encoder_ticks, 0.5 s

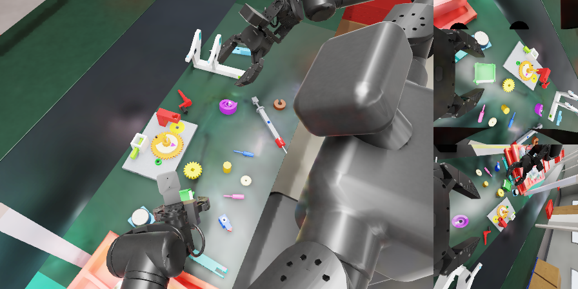R joints -76 -103 90 -129 -64 23 30, 397 -285 191, 40 58 -71, 82 -57 0, 108. L joints -64 69 -88 -135 89 44 29, 333 101 61, 34 -38 -86, -75 -67 0, 94. Camera 101 321 886, 25 -46 -85, -88 -47 0
1179,873,3071,583,1324,2311,2384,108,1317,2831,1047,516,3057,2550,2376,94

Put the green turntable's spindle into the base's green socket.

1179,873,3071,583,1324,2311,2384,108,1335,2785,1033,562,3034,2538,2381,94
